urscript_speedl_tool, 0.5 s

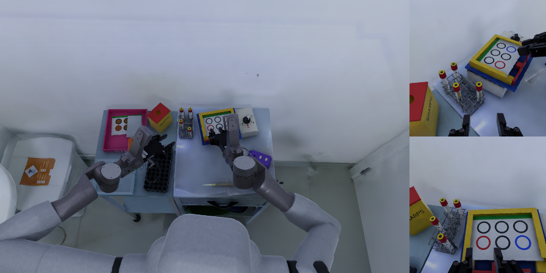R 44 987 457, -31 53 79, 95 17 26, 27. L -135 982 414, 63 44 64, 71 0 -70, 35. Camera 1134, 0 92 40, 100 0 0

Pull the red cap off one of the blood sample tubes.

speedl(in_tool([-0.009, -0.101, 0.047, 0.04, -0.08, -0.28]), a=5) # right
rq_move(155) # right
speedl(in_tool([-0.011, -0.038, -0.054, -0.03, 0.13, 0.03]), a=5) # left
rq_move(124) # left
